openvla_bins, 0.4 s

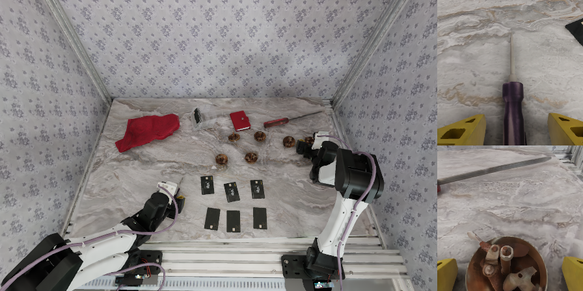R 416 -13 1026, 10 -55 83, 99 9 -6, 80. L -172 197 885, 25 -28 93, 95 27 -18, 48. Camera 868, 1 -54 -84

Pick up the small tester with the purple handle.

127 127 128 129 127 126 220 128 130 131 123 125 129 127
